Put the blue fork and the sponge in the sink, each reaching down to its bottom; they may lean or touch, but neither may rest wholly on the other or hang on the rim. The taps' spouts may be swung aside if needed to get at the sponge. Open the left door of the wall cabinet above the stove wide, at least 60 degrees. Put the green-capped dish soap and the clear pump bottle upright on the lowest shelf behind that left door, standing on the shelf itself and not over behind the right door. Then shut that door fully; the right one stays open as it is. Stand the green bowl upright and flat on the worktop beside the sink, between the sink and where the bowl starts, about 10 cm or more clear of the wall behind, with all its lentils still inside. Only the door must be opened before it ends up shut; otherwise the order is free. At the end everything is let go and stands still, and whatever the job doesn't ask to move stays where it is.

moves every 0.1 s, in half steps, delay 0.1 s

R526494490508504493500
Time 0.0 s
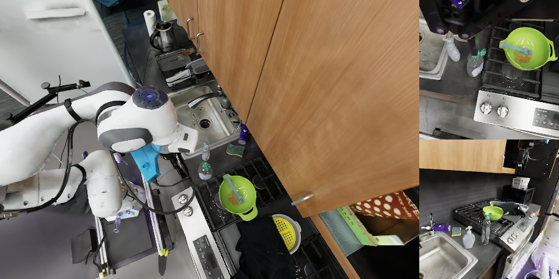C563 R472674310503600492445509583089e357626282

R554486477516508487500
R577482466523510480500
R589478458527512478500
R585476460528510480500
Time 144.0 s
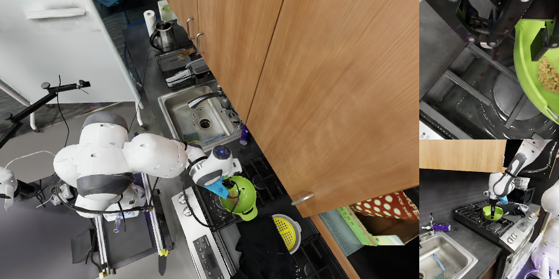C563 R515766317504599490415509552038e435618299

R497498499500498500467
R497498499500498500476
R497498499500498500486
R497498499500498500494
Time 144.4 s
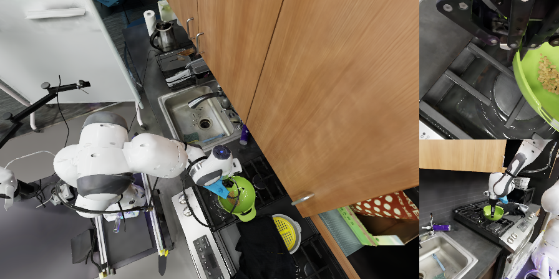C563 R515766317504599490415509552005e435618299

R497498499500498500495
R497498499500498500495
hold
hold
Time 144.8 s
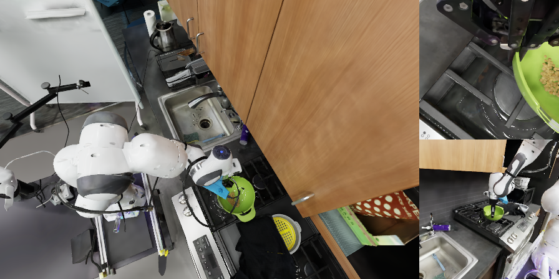C563 R515767317504599490415509552004e435618299

hold
hold
R494478497
R490460494
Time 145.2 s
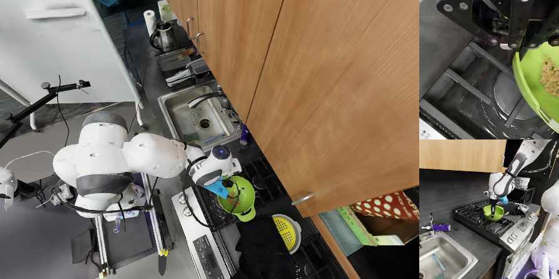C563 R514766317505599490415509551004e434618299

R484442491
R478430489
R478446489
R482464492
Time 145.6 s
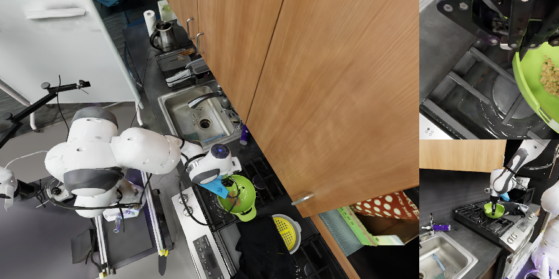C563 R514759316506599491414510551004e428616301

R485484494
R489496497
R493502499503504505495
R496502500503504505495
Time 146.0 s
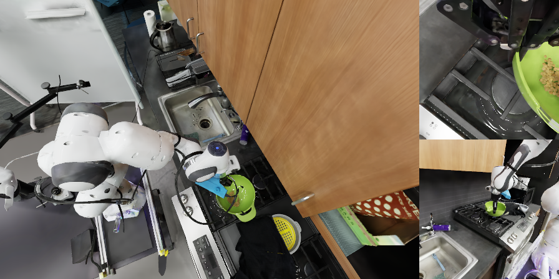C563 R512756316506599489414511551004e423614303

hold
hold
hold
R504498503
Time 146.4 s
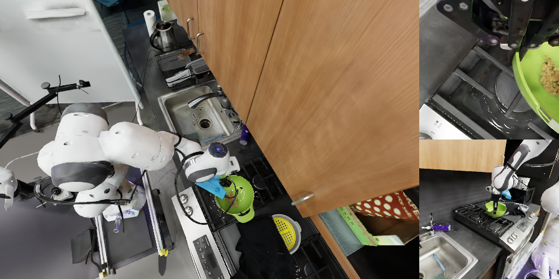C563 R511756315504599490415509552004e423614303

R505498502
R505500502
R504500500
hold
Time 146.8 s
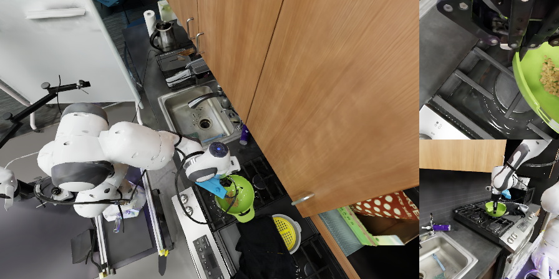C563 R512756315504599490415509552004e423614303

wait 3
R493502524498488501495
R484502550498476501495
R475502575497464502495
R470500590496458500495
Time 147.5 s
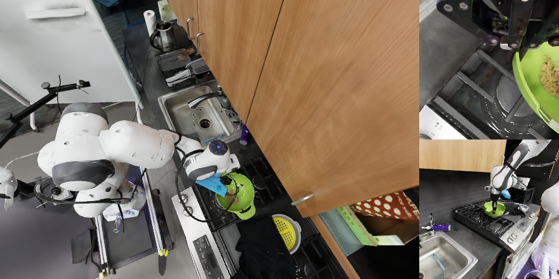C563 R511756319505599490412509546004e423614304

R471500576496464500495
R469500572493462499495
R468500570493458499495
R472498557493464499495
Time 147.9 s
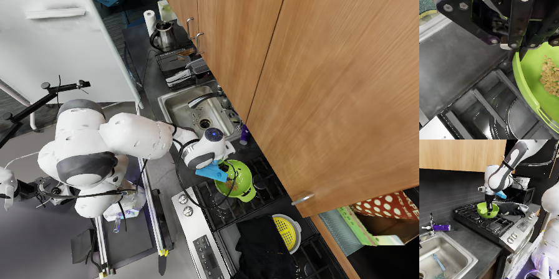C563 R508756332505599491405508529004e422614306

R470500565493462499495
R469500568492458498495
R476500559494464497495
R474508565494462497495
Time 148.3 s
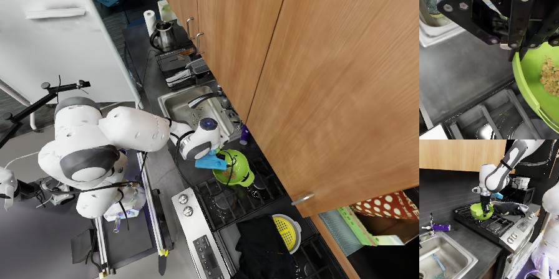C563 R504756343506599490401507510004e422614308

R474516569494460497495
R477520565495462498495
R479534573497464499495
R481544577499464498495
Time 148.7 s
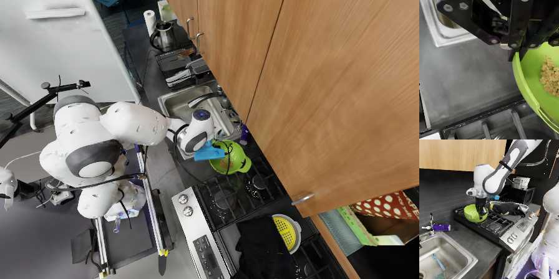C563 R499757353509599488401508491004e423614310

R485552579501464497495
R488572573503472498495
R491588562503480498495
R494602551504486500495
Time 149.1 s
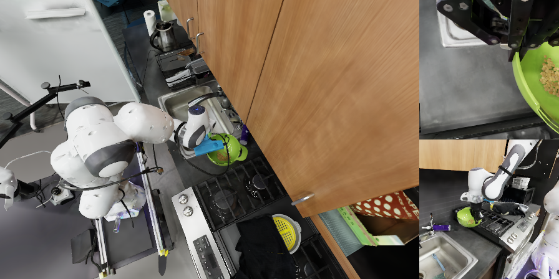C563 R496764361511599488404507473004e431617311

R498584538506492499495
R500586530506498499495
R504580523505500497495
R502574520505502497495
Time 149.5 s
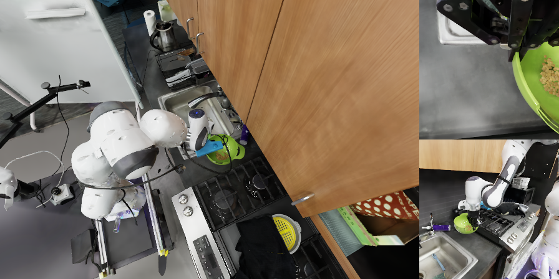C563 R495775365510599488406506468004e443623311

R499568519505502497495
R499556519505502497495
R499548519505502497495
R498540517505502497495
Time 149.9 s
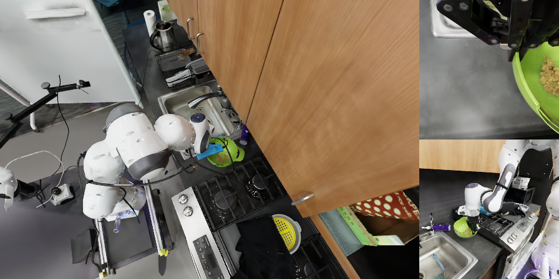C563 R496784365510599488405506468004e450629313

R498534517504500495495e516520525
R495530516504500495495e513516527
R494528515504500495495
R494528515504500495495
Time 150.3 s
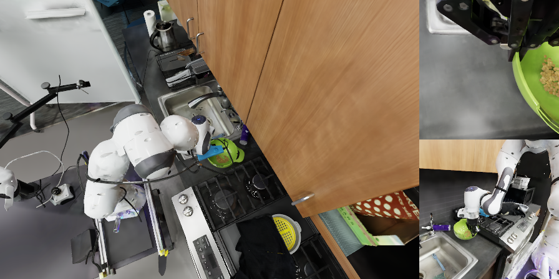C563 R496788365510599488405506468004e453632315

R493528513505502497495
R493522513505502497495
R493518513505502497495
R493512513505500497495
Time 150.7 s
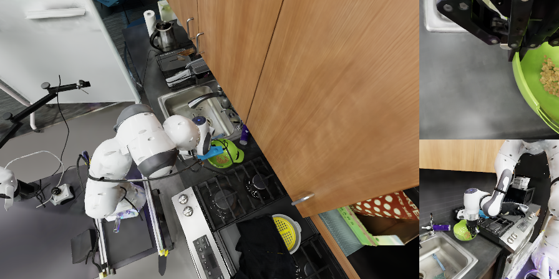C563 R496790365510599488405506468004e455633316

R493510513504500495495
R492508511504500495495
R492508511504500495495
R491506509
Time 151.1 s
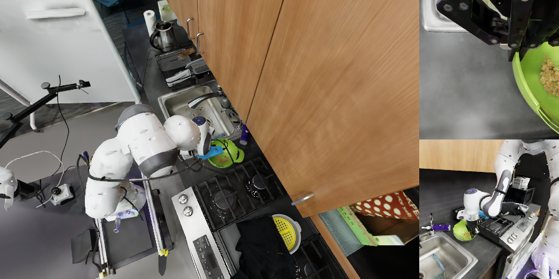C563 R497791366511599489405507468004e455634316

R491504505
R494502501
R496500497
R498498497
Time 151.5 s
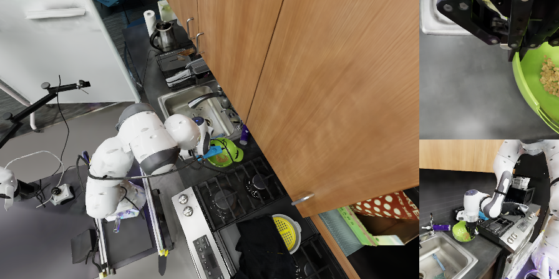C563 R496792368512599490405508468004e455634318

R498498497
R498498497
R498498497
R498498497
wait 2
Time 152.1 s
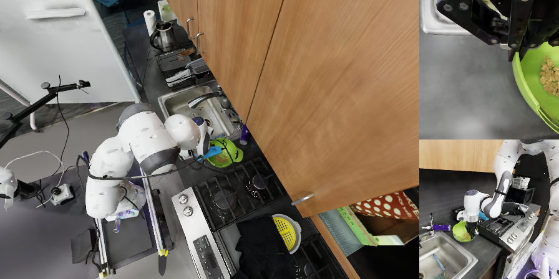C563 R495792367512599490405508469004e455634318

R502496499
R502496499
R502496499500500500535
R502496499500500500535
R502496499500500500534
R499498498500500500524
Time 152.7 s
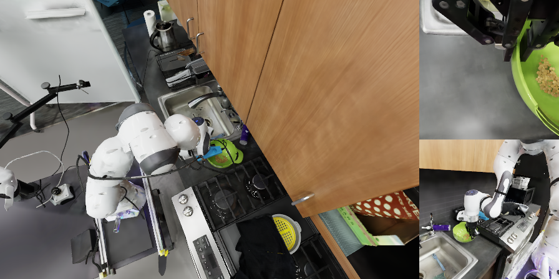C563 R496792367512599490405508469020e455634318

R497500499501500502515
R495502498501500502506
R496502500
R496502500
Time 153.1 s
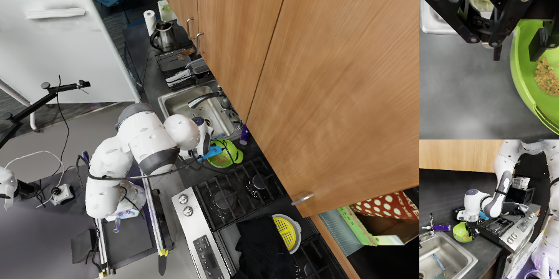C563 R496792367512599490405508469039e455634317

hold
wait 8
R497470504
R492438507
R482396505
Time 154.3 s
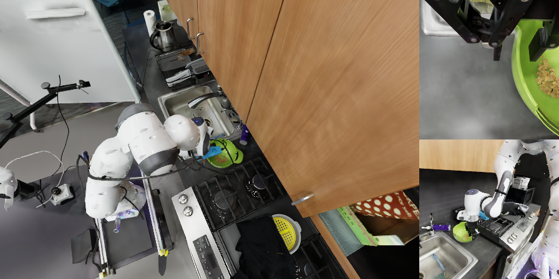C563 R495791368511599492405508469039e454633317

R472364495
R452350476494500497500
R437348460491500496500
R430366447490500494500
